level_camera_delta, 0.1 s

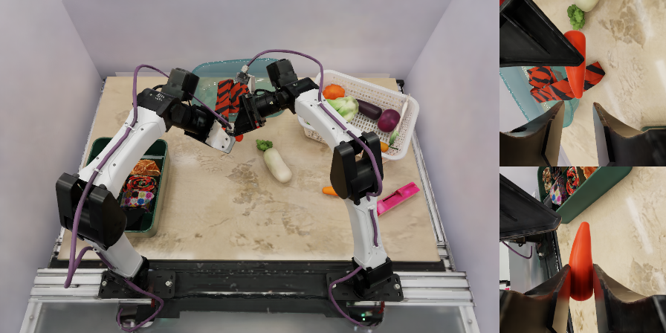R -40 777 538, -91 39 -14, 21 74 64, 25. L -92 749 529, 58 78 23, -41 52 -75, 32. Camera 977, 0 88 48, 100 0 0

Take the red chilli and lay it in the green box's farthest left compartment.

R500505501500500499487 L500500500500500500501
